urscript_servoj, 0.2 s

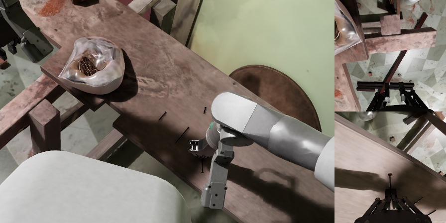R joints 104 33 -126 -97 -26 -30 46, 434 -142 6, 17 3 -98, -20 98 0, 3. L joints -121 46 135 -78 -25 -4 -75, 480 326 111, 0 -1 -100, -90 43 0, 18. Camera -5 -7 876, 52 -3 -86, 24 -96 17
servoj([1.8173, 0.5801, -2.2008, -1.6969, -0.4549, -0.5177, 0.7950]) # right
rq_move(245) # right
servoj([-2.1033, 0.7997, 2.3519, -1.3656, -0.4308, -0.0619, -1.3039]) # left
rq_move(193) # left

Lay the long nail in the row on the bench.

servoj([1.8153, 0.5815, -2.1985, -1.6953, -0.4564, -0.5198, 0.7935]) # right
rq_move(255) # right
rq_move(190) # left
